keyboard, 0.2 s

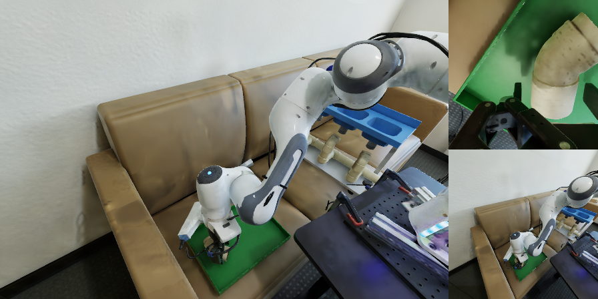R 50 759 333, 16 98 -15, 29 10 95, 71. Camera 820, 5 66 75, 100 -7 0

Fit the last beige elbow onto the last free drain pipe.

> x1
